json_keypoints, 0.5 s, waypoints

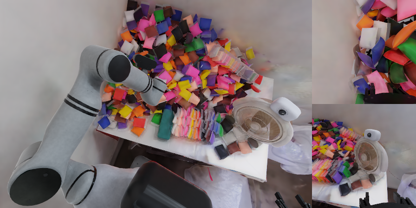R 230 -430 208, 75 28 -60, 37 -93 3, 64. L 421 369 143, 31 70 -64, 40 -71 -58, 38. Camera 130 37 796, 31 17 -94, 47 -88 -1
{"right": {"points": [140.1, -463.6, 280.1, 214.5, -390.8, 207.1, 245.7, -469.0, 209.5]}, "left": {"points": [384.0, 284.5, 219.4, 433.2, 348.4, 126.0, 409.8, 389.2, 159.3]}}

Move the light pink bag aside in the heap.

{"left": {"points": [384.0, 286.9, 219.0, 425.5, 363.9, 136.3, 417.4, 378.1, 147.8]}}
